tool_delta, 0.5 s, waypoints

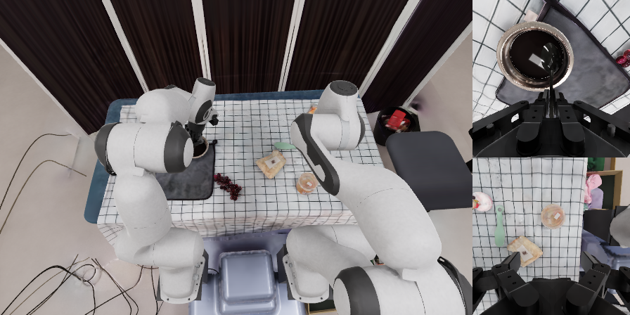R 265 828 471, -1 100 -1, 3 -1 -100, 85. L -212 1017 624, -29 92 -27, 63 -3 -78, 8. Camera 1128, -1 88 48, 100 1 0

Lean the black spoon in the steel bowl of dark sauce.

L492479510504496501492
